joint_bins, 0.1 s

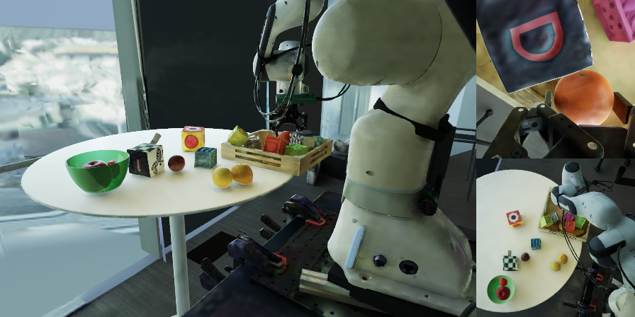R joints -39 41 -12 -97 11 136 -2, 443 -511 43, 0 0 -100, 79 62 0, 74. Camera -82 476 325, 58 -75 -31, -79 -61 0

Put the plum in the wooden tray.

130 118 129 124 124 122 122 216
